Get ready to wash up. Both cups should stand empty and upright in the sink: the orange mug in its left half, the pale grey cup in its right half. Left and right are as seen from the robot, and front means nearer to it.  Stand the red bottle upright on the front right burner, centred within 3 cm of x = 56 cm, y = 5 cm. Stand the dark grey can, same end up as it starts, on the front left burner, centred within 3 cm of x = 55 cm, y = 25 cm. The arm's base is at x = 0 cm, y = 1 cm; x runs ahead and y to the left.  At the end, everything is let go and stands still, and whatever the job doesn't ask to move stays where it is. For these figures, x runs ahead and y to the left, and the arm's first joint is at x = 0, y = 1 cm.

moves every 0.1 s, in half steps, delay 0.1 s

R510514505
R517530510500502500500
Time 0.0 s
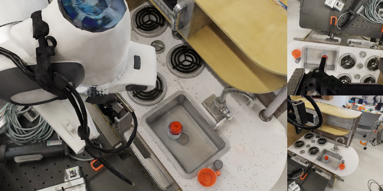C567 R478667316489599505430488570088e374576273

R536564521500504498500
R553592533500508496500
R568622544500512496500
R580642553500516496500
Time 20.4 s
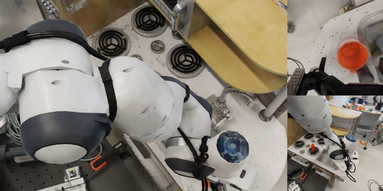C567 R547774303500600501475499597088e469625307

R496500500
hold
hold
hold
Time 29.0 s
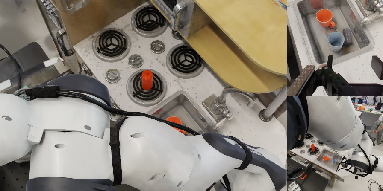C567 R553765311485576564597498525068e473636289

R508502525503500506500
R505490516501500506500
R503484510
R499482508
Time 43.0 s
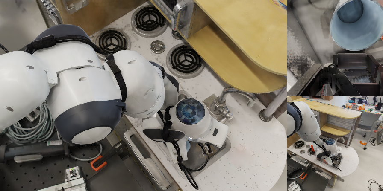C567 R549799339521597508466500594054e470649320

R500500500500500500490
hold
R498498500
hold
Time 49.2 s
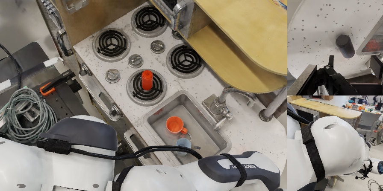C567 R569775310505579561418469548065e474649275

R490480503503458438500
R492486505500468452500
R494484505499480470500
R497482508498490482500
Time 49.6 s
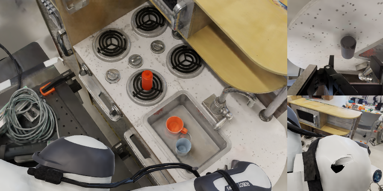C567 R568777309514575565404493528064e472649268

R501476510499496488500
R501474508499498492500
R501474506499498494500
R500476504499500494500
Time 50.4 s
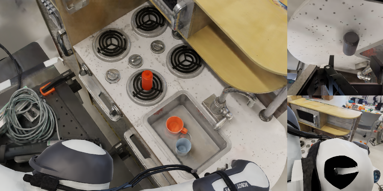C567 R569775310517574565403500526064e471648267

R494496501
hold
hold
R502504500
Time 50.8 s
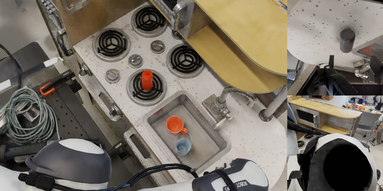C567 R567773310517574565403500525064e471645266

R504504498
R504504498
R504504498
R504504498
R504504498
R504504498
R504504498
R504504498
R504504498
R504504498
R504504500
R504504500
R504502502
R502502502
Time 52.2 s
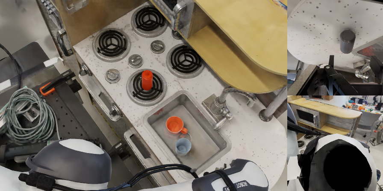C567 R568774310517574565403500526064e471646266

hold
hold
hold
hold
hold
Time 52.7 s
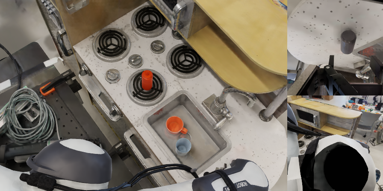C567 R568774310517574565403500526064e471646266

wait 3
R504518500500496500500
R510536499500494500500
R510552501500494500500
R510562501500494500500
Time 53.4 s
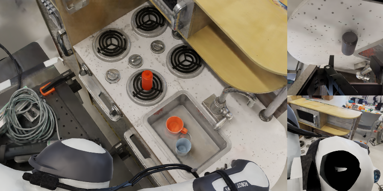C567 R569776310516574565403500525064e471648267

R506552501
R504538498
R504520496498496500493
R502508496498494500493
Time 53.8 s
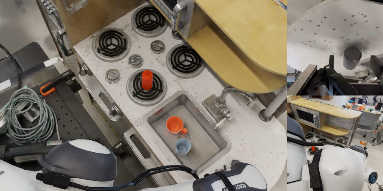C567 R569783311516574565403499525063e472655269

R502502496498494500488
R500502498498494500494
R496504498498496500489
R494506497498496502494
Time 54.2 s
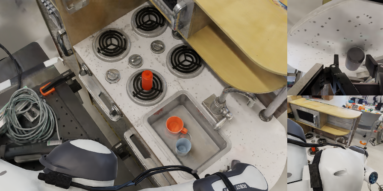C567 R570783311516574565403500524050e472656269

R494506497500496502460
R498504498500498502460
R500502498500500502460
R500500498500502502465
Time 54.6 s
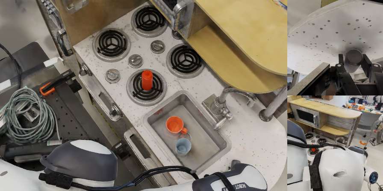C567 R569784310515574565402500522031e472657269

R500500500500502502473
R500500500500502502473
R496482500500502500473
R492464499
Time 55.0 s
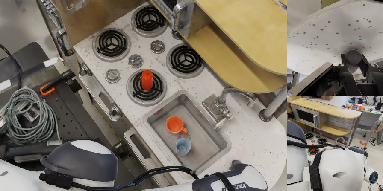C567 R570784310515575565402500522027e472657269

R490422501500506504490
R488382501499510510490
R477338508498520520490
R465308513497528530490
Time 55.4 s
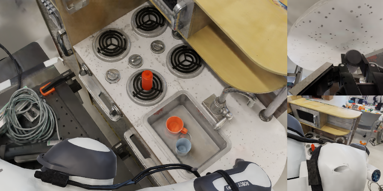C567 R571777310515575564403498525027e472651269

R435302527497534538490
R410308538496540546490
R377352558494542550490
R351392571491546553490
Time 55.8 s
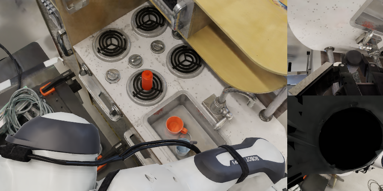C567 R570750315513577563411481541027e469628272

R330438584489550557490
R322470589487554557490
R324488587485558557490
R328494585485558557490
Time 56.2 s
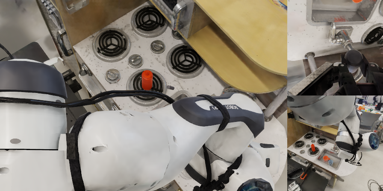C567 R552740331503580559432458560027e462610282

R338492580485560557490
R347488579487560555490
R357486580487560555490
R363486580487560555490
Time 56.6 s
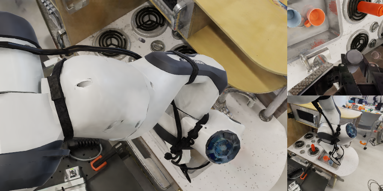C567 R530741349492582556466445576027e457602293

R368488585487560555490
R372488589487560555490
R375488594487560555490
R379488598487560555490
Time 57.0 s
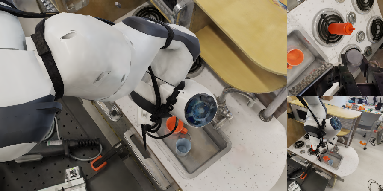C567 R513740366483581556506445583027e453599302

R383488604489560555490
R386488611489560555490
R385488619491558555490
R387490625491558557490
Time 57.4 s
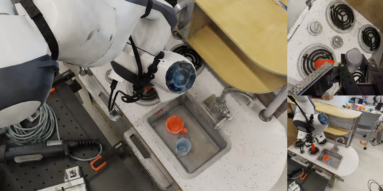C567 R500740383477579557540455580027e451598311

R390506629491556555490
R394522629493556554490
R414566617494552550490
R431606602492550545490
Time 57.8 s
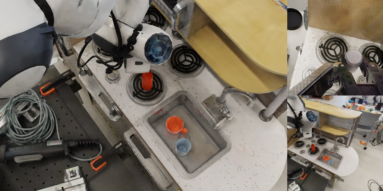C567 R481739407469572562573476564027e449600320

R458638571493544540490
R476654548493540534490
R494642526496532526490
R503622516496526518490
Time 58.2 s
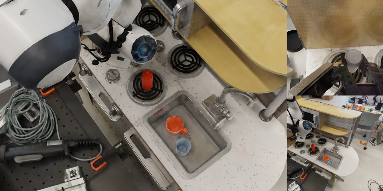C567 R472756419467568565586494550027e455614328

R507588511497520510490
R509560507498514504490
R508540503498510500490
R506530499498508498490
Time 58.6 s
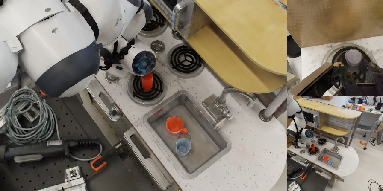C567 R471769420466566567590501544027e460626331

R502528496498506498490
R501528494498506498490
R499522492
R499516492
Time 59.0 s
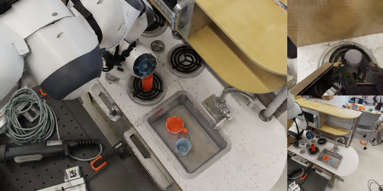C567 R472772421467566568590501543027e461630332

R499510490
R499508490498504496490
R499508490
R497508490
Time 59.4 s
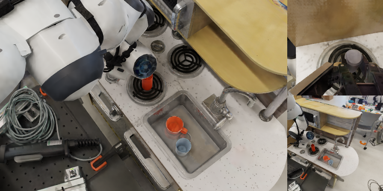C567 R473773422467566568591502542027e461631332

R495508490
R493508489
R493508489
R493506489
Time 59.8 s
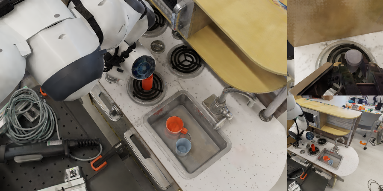C567 R473773422469566569591501541027e461631332

R493506489
R493504489496500498540
R493502489496500498540
R493500487496498498540
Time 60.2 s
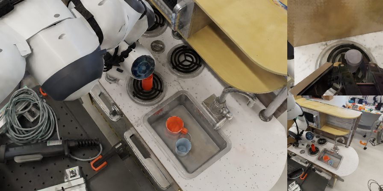C567 R473774422469566568591500541032e461631332

R491494493498498500539
R493480485500498502530
R496468474500498502521
R501444446500498502512
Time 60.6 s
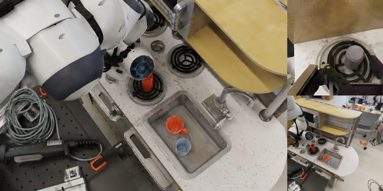C567 R473775421470567568591500541063e461631332

R507420420
R503400396
R494386383
R479392390
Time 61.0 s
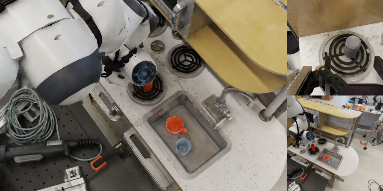C567 R476769412471568567592500540075e461624327

R469402399502496504500
R465420423502494504500
R465436443502494504500
R471454465502494504500
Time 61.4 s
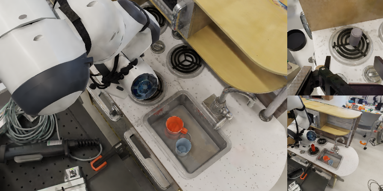C567 R476759399471568567592499539075e458612319

R476464478502496504500
R479472486504496504500
R483476488504496504500
R485476491504496502500
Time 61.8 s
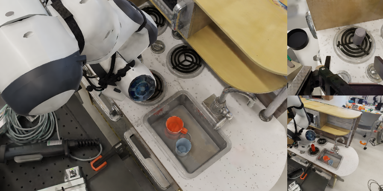C567 R474757397471569567592500540075e457609318

R487476491504496502500
R491478491
R495482494
R497490494
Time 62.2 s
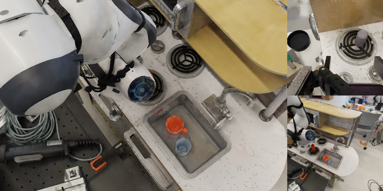C567 R473754396470567568591500541075e456607317

R496496498
hold
R498504500
R500506502
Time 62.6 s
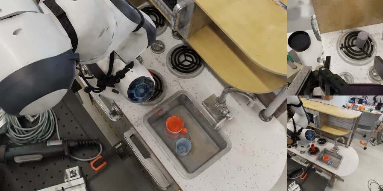C567 R472753395469567568591500541075e455606317

R502504502
R502504502
R502504502
R502504502
R502504502
R502504502
R502504502
R502504502
R502504502
R504504502
R504504502
R504502504
R506502503
R504500502
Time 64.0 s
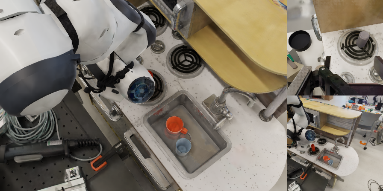C567 R472753395469567567591500542075e455606317

hold
hold
hold
hold
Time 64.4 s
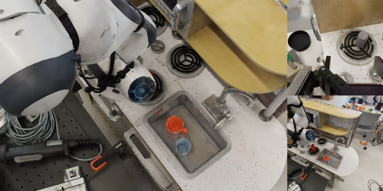C567 R472753396469567568591500542075e455606317

hold
hold
hold
hold
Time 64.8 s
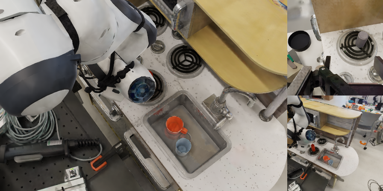C567 R472753396469567567591500542075e455606317

hold
hold
hold
hold
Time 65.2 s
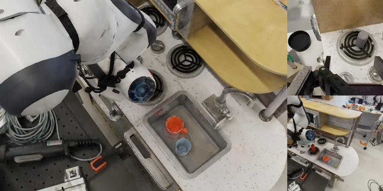C567 R472753396469567567591500542075e455606317

hold
hold
hold
hold
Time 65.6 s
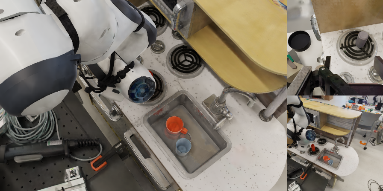C567 R472753396469567567591500542075e455606317

done
